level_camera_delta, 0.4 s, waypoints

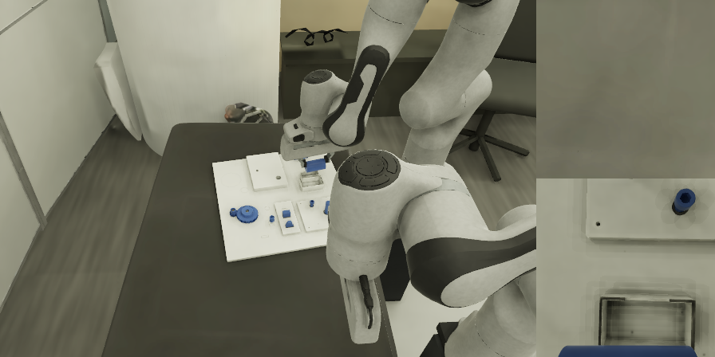R 141 822 898, 6 100 -1, -97 6 -22, 57. L 136 615 345, 6 100 -2, -3 3 100, 77. Camera 919, 0 71 71, 100 0 0

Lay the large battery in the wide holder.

R503502496503503499490
